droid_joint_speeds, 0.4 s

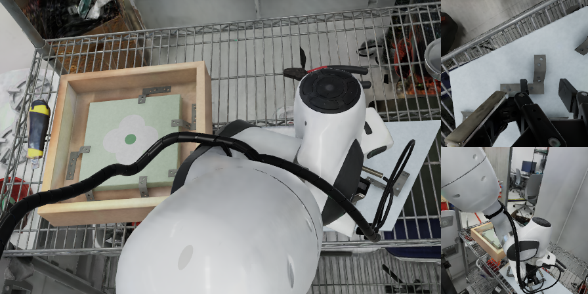R joints -24 44 3 -102 -4 148 4, 615 -238 52, 2 -1 -100, 39 92 0, 41. Camera 295 -207 866, 44 17 -88, 6 -98 -16

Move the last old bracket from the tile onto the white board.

[-0.01, -0.29, 0.01, -0.07, 0.03, -0.22, -0.01, 0.00]
